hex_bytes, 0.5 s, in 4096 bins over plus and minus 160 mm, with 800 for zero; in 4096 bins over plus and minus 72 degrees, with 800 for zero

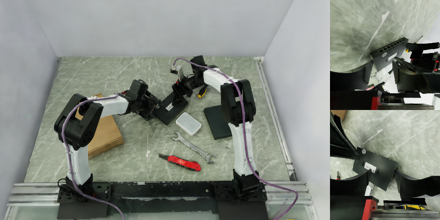R 64 926 630, -75 66 4, 34 34 88, 76. L -28 918 560, 41 79 45, 52 -61 60, 64. Camera 958, 1 85 52, 100 -1 0

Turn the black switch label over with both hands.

7FC8088048018048012608007F87F88018037FD4B2
